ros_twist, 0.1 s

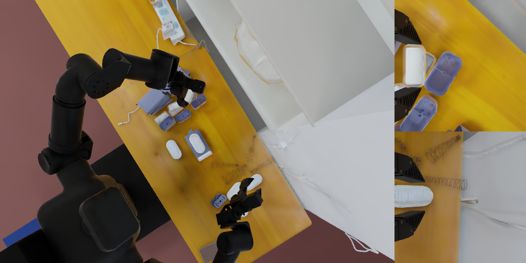R 505 -264 70, 65 3 -76, 5 -100 0, 51. L 475 243 53, 15 -18 -97, -79 -61 -1, 73. Camera 382 42 1287, 3 3 -100, 85 -53 1

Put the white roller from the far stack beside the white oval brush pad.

right_twist: {linear: {x: 0.000, y: 0.000, z: 0.000}, angular: {x: 0.00, y: 0.00, z: 0.00}}
right_gripper: {position: 0.050}
left_twist: {linear: {x: -0.003, y: -0.009, z: 0.043}, angular: {x: 0.00, y: 0.00, z: 0.00}}
left_gripper: {position: 0.032}
